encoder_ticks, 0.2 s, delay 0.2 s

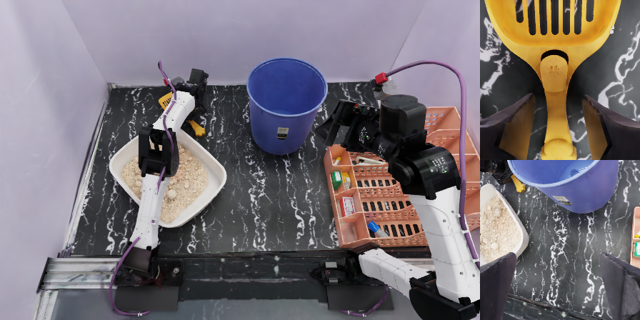R joints 19 60 88 -57 -2 25, 251 -194 375, 82 31 -48, 13 -92 -38, 86. L joints -13 150 137 -54 -28 -46, 569 228 26, 44 37 -82, 63 -78 -1, 47. Camera -182 27 972, 51 1 -86, 0 -100 -1
2262,2730,3048,1403,2024,2338,86,1897,3757,3603,1439,1731,1520,47

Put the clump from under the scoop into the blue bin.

2262,2730,3048,1403,2024,2338,86,1897,3734,3732,1354,1778,1637,48
